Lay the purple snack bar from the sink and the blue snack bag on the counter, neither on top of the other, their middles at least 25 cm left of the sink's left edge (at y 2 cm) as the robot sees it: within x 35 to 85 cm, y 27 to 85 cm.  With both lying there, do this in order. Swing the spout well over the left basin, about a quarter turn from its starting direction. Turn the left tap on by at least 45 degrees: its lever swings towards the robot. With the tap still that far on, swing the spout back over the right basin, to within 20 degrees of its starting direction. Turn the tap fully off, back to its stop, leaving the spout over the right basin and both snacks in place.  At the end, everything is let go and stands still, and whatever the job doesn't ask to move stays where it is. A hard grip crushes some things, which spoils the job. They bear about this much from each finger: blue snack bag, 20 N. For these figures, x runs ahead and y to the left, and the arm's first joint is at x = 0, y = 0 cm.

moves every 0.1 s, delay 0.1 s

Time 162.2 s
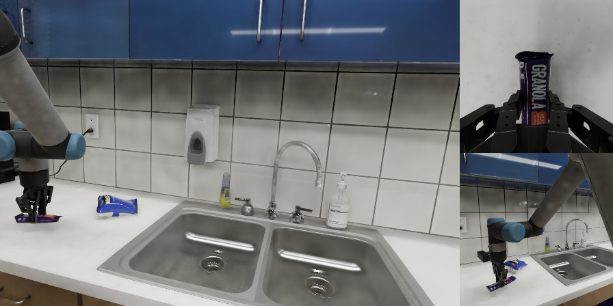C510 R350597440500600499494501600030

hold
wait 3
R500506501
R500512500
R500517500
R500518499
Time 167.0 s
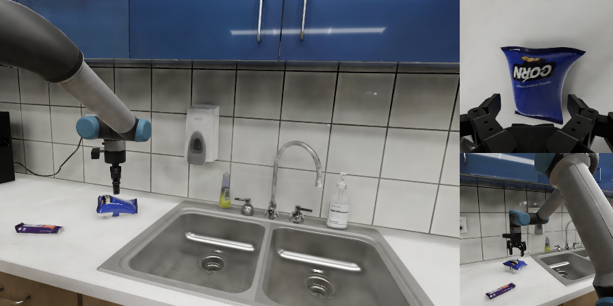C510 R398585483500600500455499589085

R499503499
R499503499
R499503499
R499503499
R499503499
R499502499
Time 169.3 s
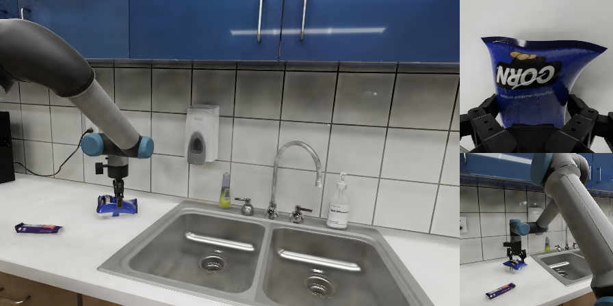C510 R397600484500600500452500588083

R500501500500500500485
hold
hold
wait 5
R500486500
R500473500
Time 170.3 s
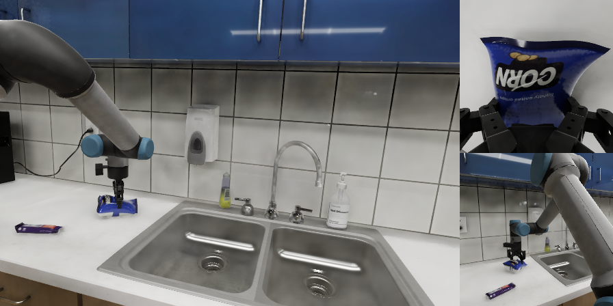C510 R397600484499600499452500588069

R495465495
R491467490
R492479491
R496490496
R499498500
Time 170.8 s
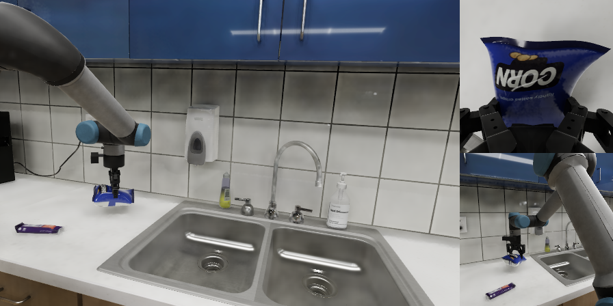C510 R394589482499600499452500588069

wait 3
R468505511
R405518525
R378525527
R418518515
R475507503
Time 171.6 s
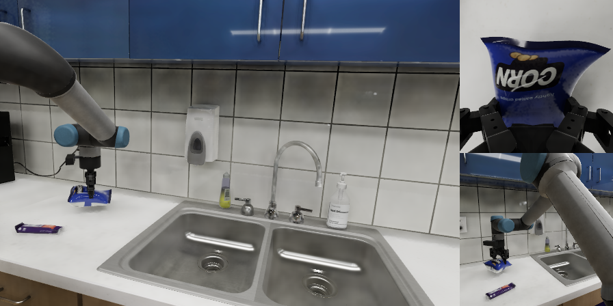C510 R361595489500600500452500588069

R500502500
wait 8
R500506500
R500512500
R500513500
R500510500
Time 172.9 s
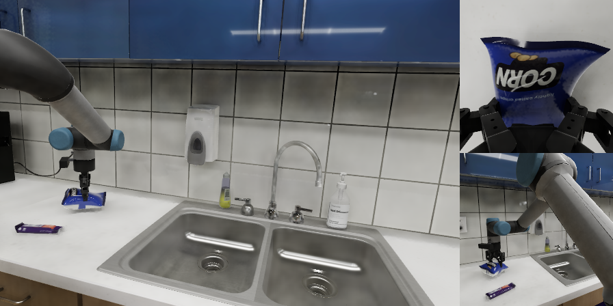C510 R361598489500600500452500588069

R500507499
R500505499500500500516
R500503498500500500516
R500502499500500500515
R500502498
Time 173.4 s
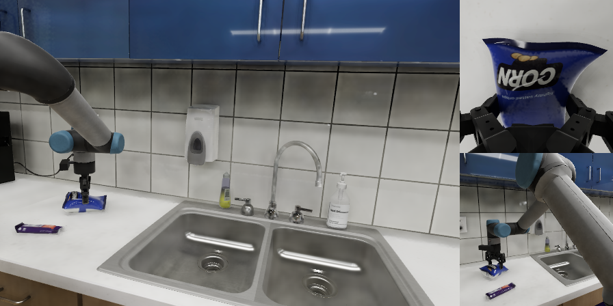C510 R361599489500600500452500588085

hold
hold
hold
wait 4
R500486500
R500473500
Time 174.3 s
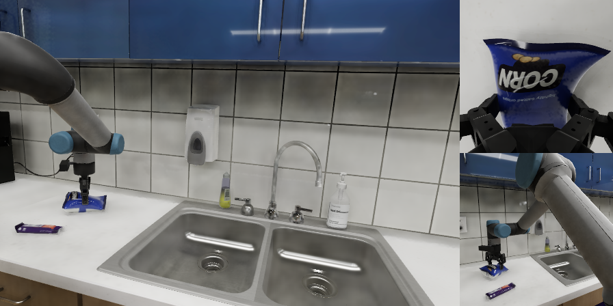C510 R362599488500600500452500588085

R502454498501502501500
R504445496502504501500
R511444483503507503475
R517450472504510504475
R524457462505512506477
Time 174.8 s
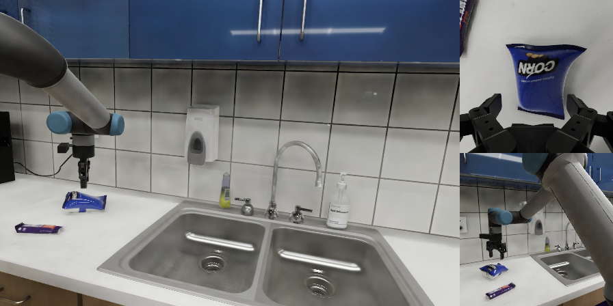C510 R365579482496600502459497591069

R525460461506512506491
R517476474504507504500
R507488490502503501500
R501498501
hold
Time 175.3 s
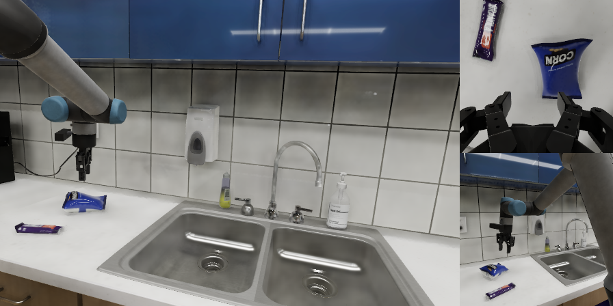C510 R371569473492599508469490594060

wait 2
R505499503500502501500
R517499509501507503500
R536498517504515505500
R557498525506524508500
R578496530508531510500
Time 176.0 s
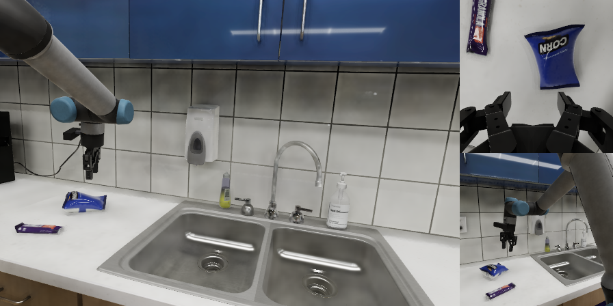C510 R382568478488598513485485598060

R597494531509536513500
R614492528510540515500
R630490521512543517500
R642487511513545517500
R652484497515546518500
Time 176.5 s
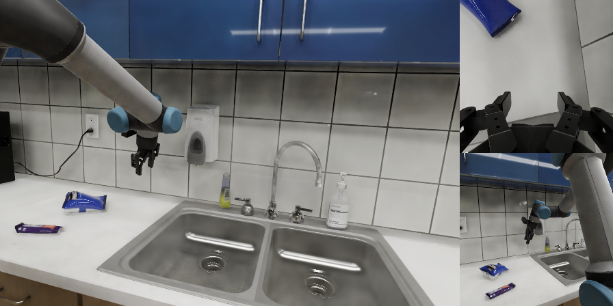C510 R434562490483590540550473582060

R657482482516546518500
R601489483511529512500
R599488473511527512500
R610484460513530513500
R597487463511526511500
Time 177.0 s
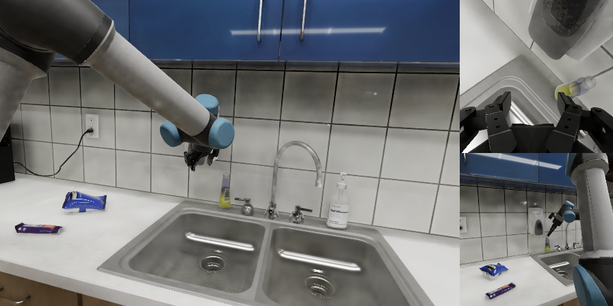C510 R492554481494575566590476536060

R589486456512524510500
R592485444513525510500
R619478420518532513500
R600480420516527512500
R582483425515523510500
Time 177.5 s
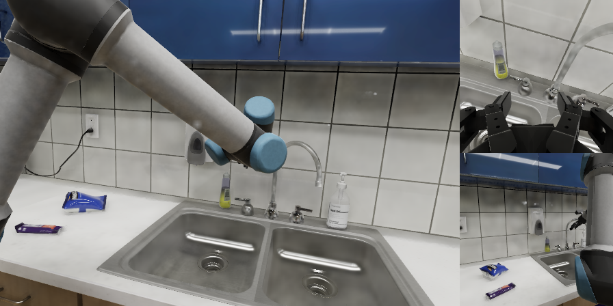C510 R537544454513559580599490491060

R563487435512518508500
R544492450509513505500
R525496468505508503500
R511501486502504502500
R503503496
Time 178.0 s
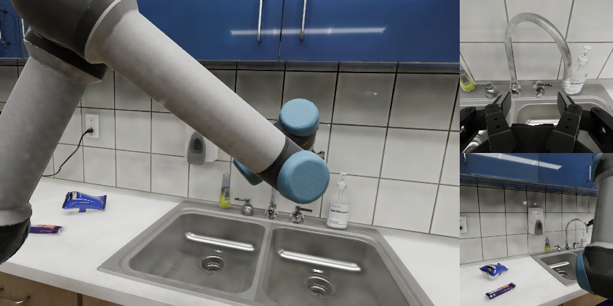C510 R556539434525550583596500471060

R500502500
hold
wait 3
R508490517500495500500
R516478534500491500500
R522468547500487500500
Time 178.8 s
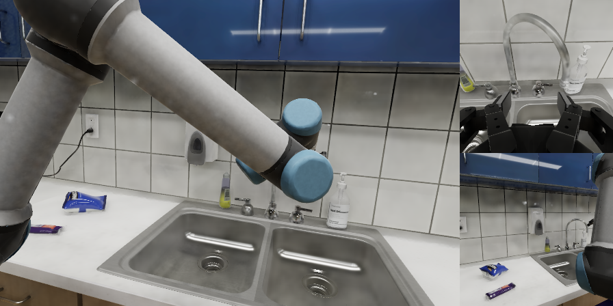C510 R559536439521550584597500476060

R521468547500488500500
R521468547500488500500
R522468547500488499500
R522468547500487499500
R522468547500487499500
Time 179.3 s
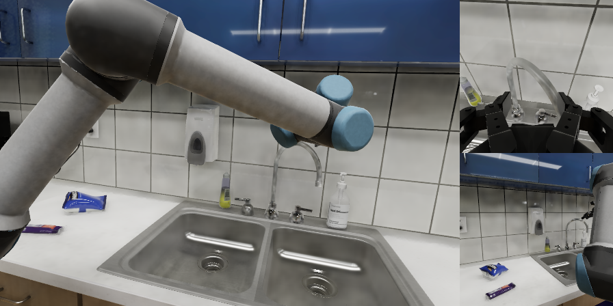C510 R569521460505550586600500495060

R512487532500492500500
R503504517501497500500
R496516506
R496515506
R496516506
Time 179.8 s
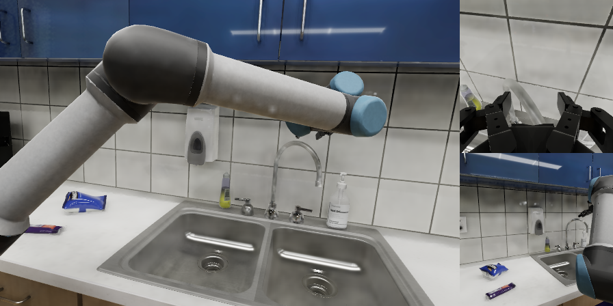C510 R571521469499549587600500501060

R496518506
R496518506
R496517506
R493515502
R490513499499502500500
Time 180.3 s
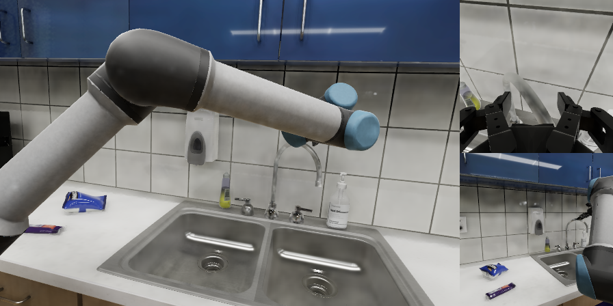C510 R569527471499549587600500501060

R490509497
R489503496500504500500
R487499495501506500500
R485498494501508500500
R485497495501508500500
